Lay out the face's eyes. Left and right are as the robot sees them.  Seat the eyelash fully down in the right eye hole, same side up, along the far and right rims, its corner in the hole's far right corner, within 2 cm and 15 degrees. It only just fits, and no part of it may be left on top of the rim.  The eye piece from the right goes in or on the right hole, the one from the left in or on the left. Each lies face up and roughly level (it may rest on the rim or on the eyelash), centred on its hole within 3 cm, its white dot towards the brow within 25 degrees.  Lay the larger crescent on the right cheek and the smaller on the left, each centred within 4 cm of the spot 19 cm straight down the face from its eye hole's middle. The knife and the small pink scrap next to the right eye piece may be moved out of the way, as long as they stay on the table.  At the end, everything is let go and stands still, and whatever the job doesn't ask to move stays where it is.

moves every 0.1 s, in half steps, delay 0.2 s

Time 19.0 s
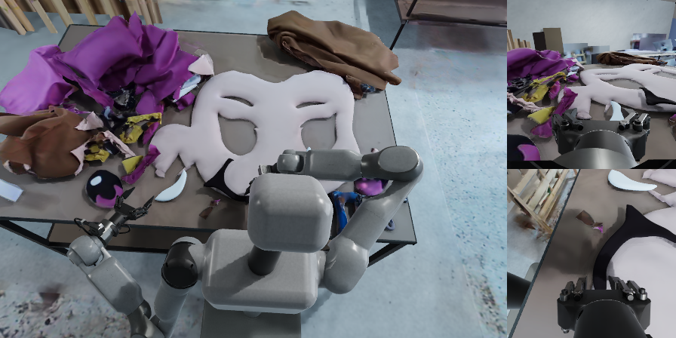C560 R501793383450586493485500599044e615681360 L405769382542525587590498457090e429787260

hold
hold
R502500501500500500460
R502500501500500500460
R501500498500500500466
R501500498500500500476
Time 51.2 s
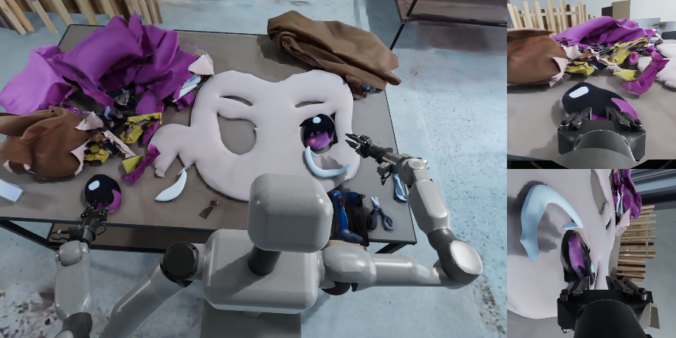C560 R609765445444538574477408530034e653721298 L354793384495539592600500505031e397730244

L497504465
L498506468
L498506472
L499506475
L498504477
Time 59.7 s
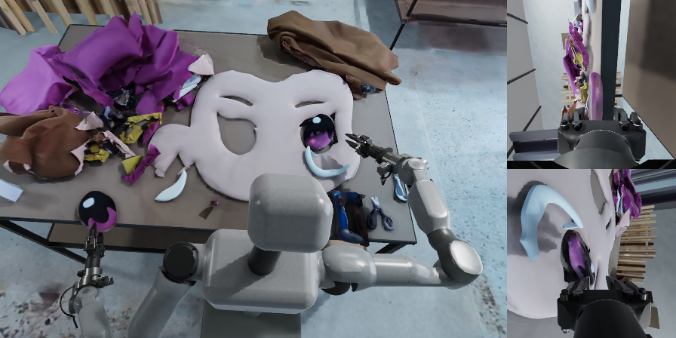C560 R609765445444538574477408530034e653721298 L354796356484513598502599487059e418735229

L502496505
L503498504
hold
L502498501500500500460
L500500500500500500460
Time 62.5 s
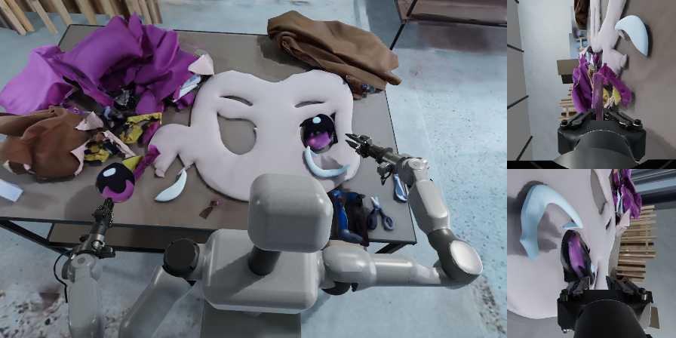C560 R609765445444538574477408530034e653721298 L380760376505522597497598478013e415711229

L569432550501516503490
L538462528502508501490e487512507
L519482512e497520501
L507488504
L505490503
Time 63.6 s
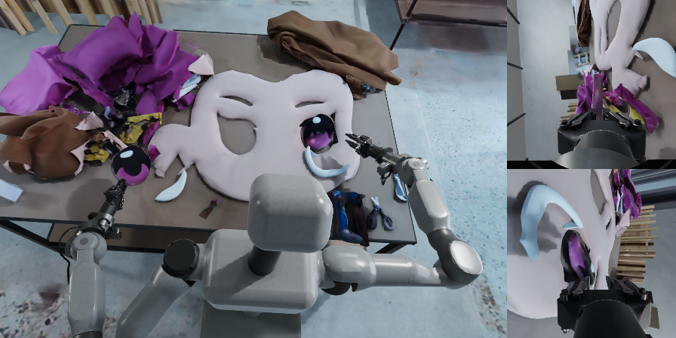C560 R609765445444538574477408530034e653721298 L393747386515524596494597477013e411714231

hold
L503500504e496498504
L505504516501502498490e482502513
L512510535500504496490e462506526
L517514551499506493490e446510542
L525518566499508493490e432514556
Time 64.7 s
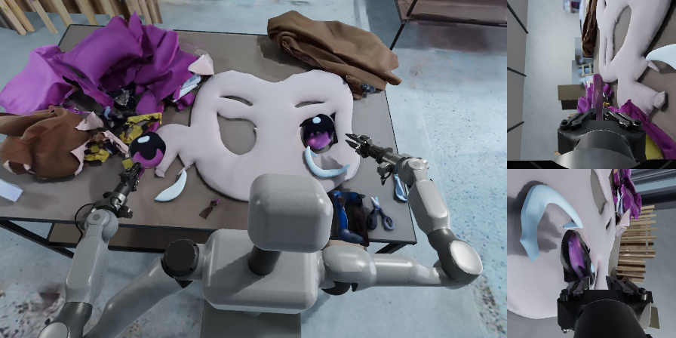C560 R609765445444538574477408530034e653721298 L405752409526521594500598478013e391717251

L601540606494514495490e436512647
L609540604495514497490e449508656
L622540596493516501490e465502661
L627542590491516504490e481498665
L632540581492514507490e495494663
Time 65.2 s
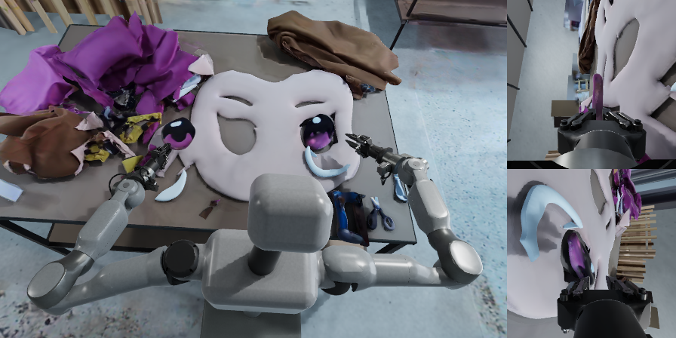C560 R609765445444538574477408530034e653721298 L430760436539524589502596474013e375720287

L632542568494514508490e510490655
L631538556494514508490e524486646
L620534546494512513490e533482635
L613528538498510513490e541482621
L600528528498510513490e542482604
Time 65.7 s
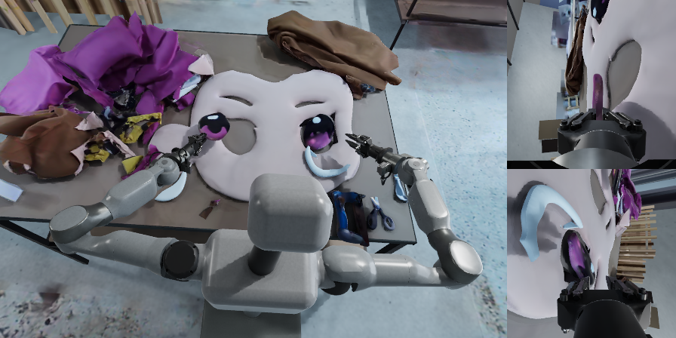C560 R609765445444538574477408530034e653721298 L464769453548532582492595468013e376718326

L584526520498508513490e542484586
L565518517500506509490e537486565
L548514511499504506490e528490547
L522510509e518494527
L506504505e506498510
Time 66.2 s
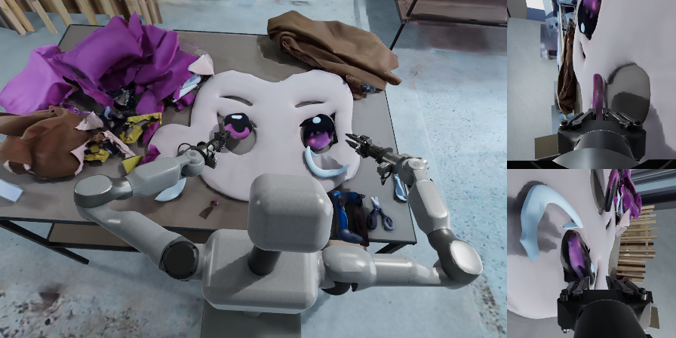C560 R609765445444538574477408530034e653721298 L488775459551537578481593469013e385714349

L496504503
L496502503
L496502503
L496502503
L496502503
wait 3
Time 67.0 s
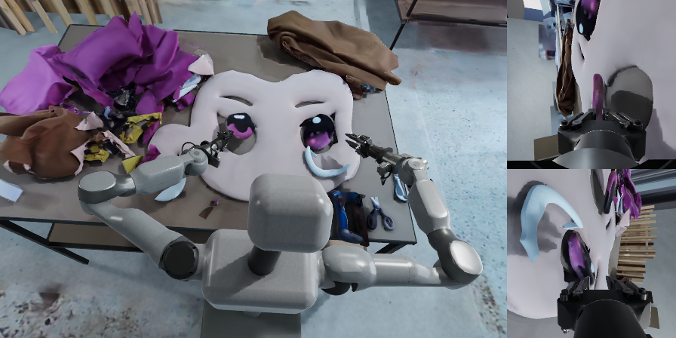C560 R609765445444538574477408530034e653721298 L490775460551537578480593468013e387713352

hold
L503512504490502506540
L504526504481502515540
L503510508488500510540
L503510508489500508540
L501524507480500513528
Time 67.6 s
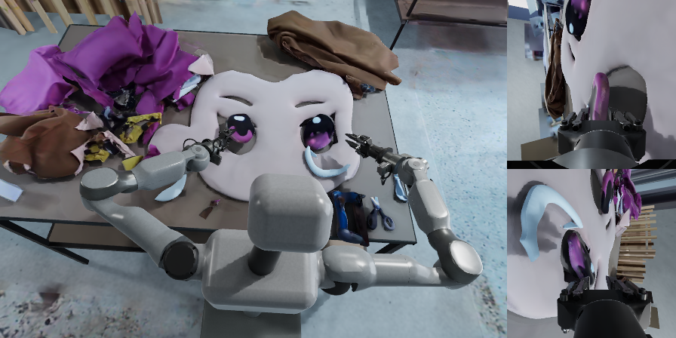C560 R609765445444538574477408530034e653721298 L490779460549546574474589461045e389712355

L504520509480500513517
L503518513482500513505
L504524511479500516500
L504516511483500512500
L492502498493500505500
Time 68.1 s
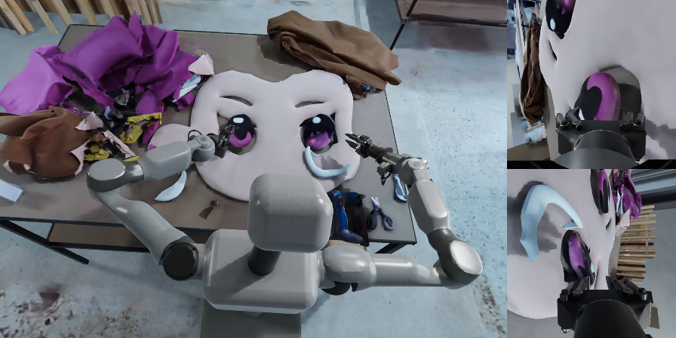C560 R609765445444538574477408530034e653721298 L491785461543564564465577447079e394708360

L483498485
L482498473497500501500
L487498476
L471476463492490494500
L455458446487480485500
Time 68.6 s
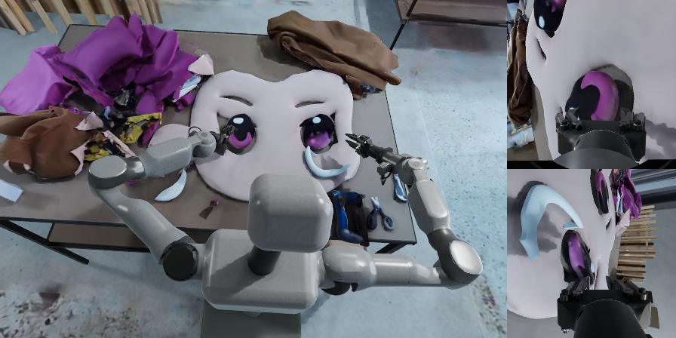C560 R609765445444538574477408530034e653721298 L489786459540569560462572442079e394705360

L449440441486476479500
L452438436486476479500
L450434439487476478500
L451436437485476477500
L449436441485474477500
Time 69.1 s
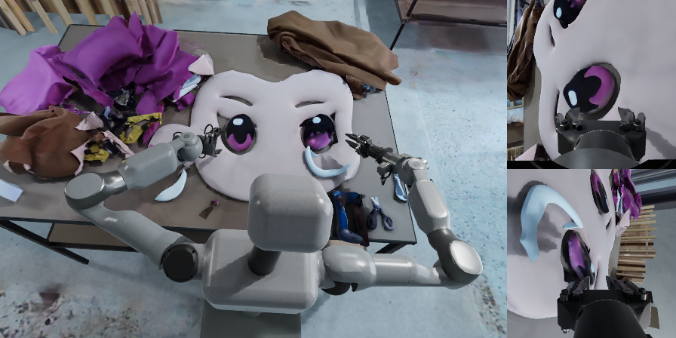C560 R609765445444538574477408530034e653721298 L476775446538571559485567428079e384706344

L452434440487474478500
L455442446487478480500
L462448454490480484500
L478470476496490491500
L497486492
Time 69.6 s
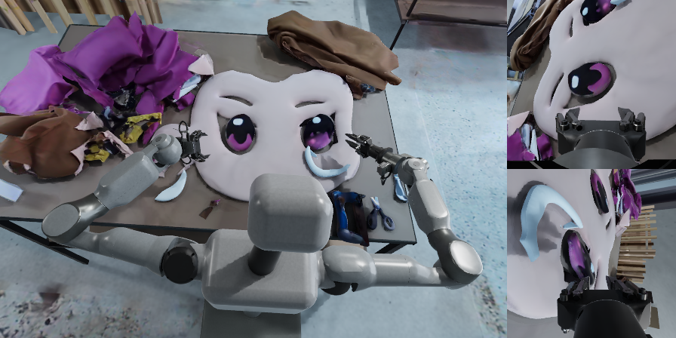C560 R609765445444538574477408530034e653721298 L462761431538573557515556419079e375711325

L504498497
hold
hold
L496508491496496496500e498508490
L481532471487488482500e493528461
L459558444476478468500e487550418
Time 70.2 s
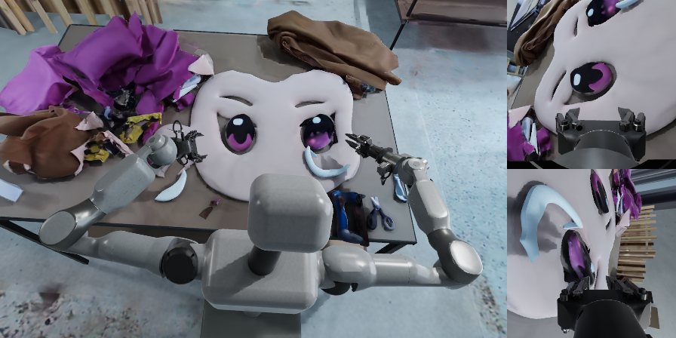C560 R609765445444538574477408530034e653721298 L461759429539572557519555418079e374714319

L435576419468466457500e491552375
L412576403466456456500e501536344
L395570392466450461500e517506332
L389552391469448469500e530474336
L394536398474454480500e539450359
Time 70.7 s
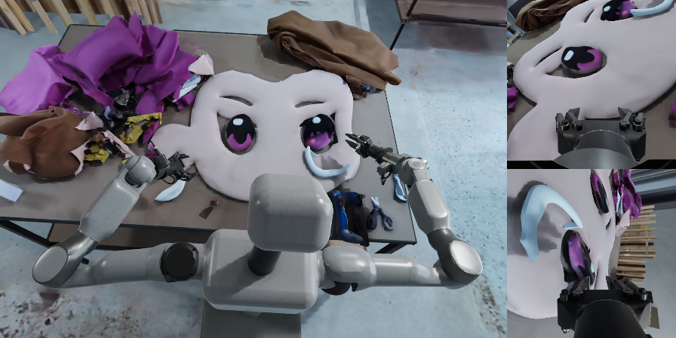C560 R609765445444538574477408530034e653721298 L446774411547571552555522420079e373721294

L416522418480464490500e539444394
L448510447488478496500e528456440
L480504477495492497500e512480477
L498500495
hold
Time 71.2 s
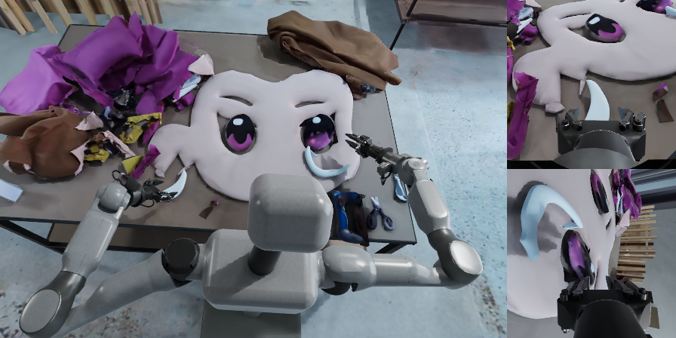C560 R609765445444538574477408530034e653721298 L425780391541574553579500439079e381713266

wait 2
L502512505
L504524509499498502500
L505530507
L508526506e495518511
L508524506e496520509
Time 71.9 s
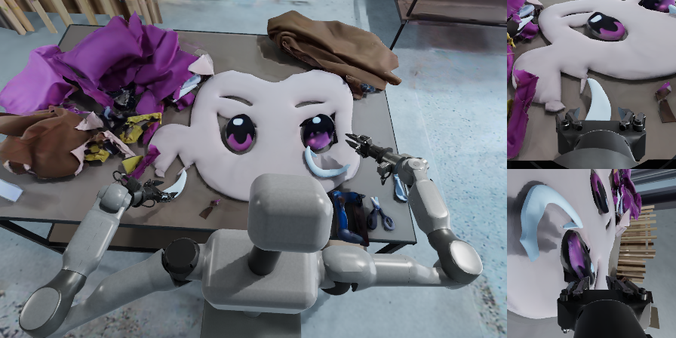C560 R609765445444538574477408530034e653721298 L425783392540574554580500440079e380713267

L504520509
L502518505
L502514505
L502514505
L502514505
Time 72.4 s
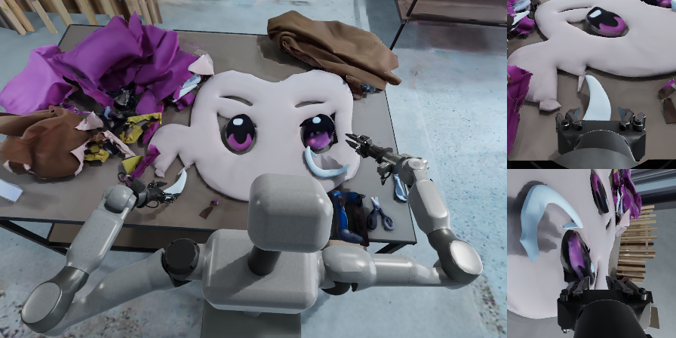C560 R609765445444538574477408530034e653721298 L427788394540574553580499440079e379715270

L502514505
L503512504
L503512504e499512502
L503510504e499512502
L503510504
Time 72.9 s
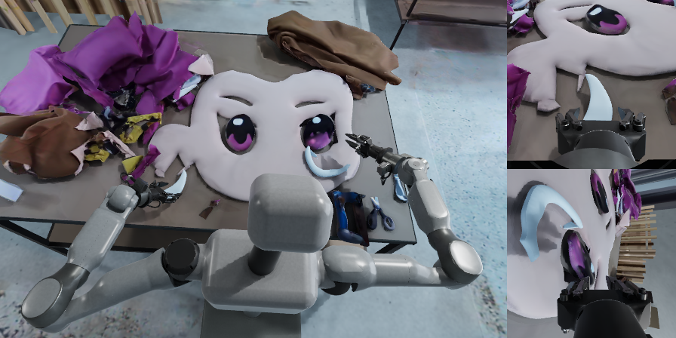C560 R609765445444538574477408530034e653721298 L428791395540574553580500440079e378715272

L500510504
L500510504
L500510504
L503510504
L503510504
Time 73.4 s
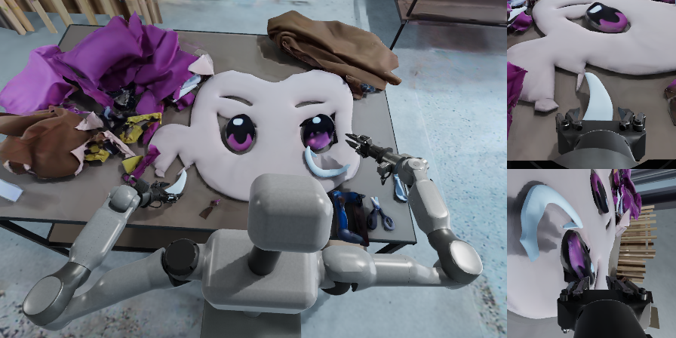C560 R609765445444538574477408530034e653721298 L428793396540574553580500440079e378717274

L503510504
L501510503
L502506501
hold
hold
